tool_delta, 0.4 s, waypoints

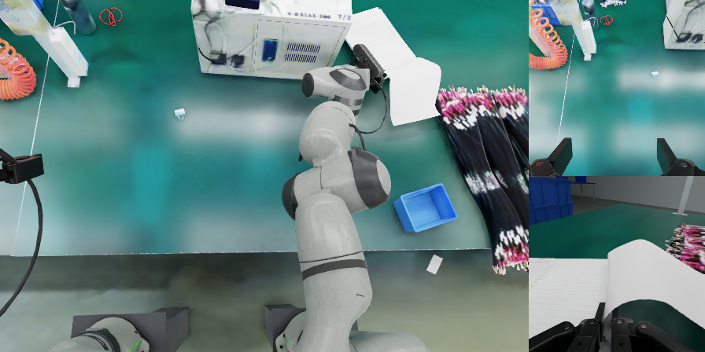R 486 970 664, 85 36 39, 44 -8 -89, 10. L -366 546 181, -1 86 50, 100 0 3, 88. Camera 1047, 8 96 29, 100 -8 0

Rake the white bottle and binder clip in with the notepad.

R478517477493500501490
